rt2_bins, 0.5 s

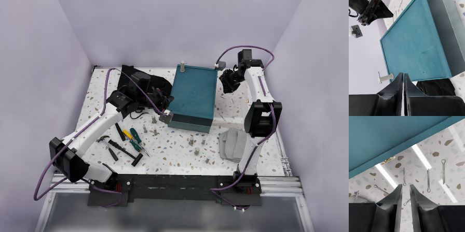R 454 -262 155, 31 42 -85, 81 -58 0, 13. L 302 14 285, 22 -84 -49, -50 33 -80, 0. Camera -184 -15 979, 50 2 -87, 2 -100 -1

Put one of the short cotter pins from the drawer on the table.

0 128 129 113 124 133 126 218 128 128 128 128 128 128 255
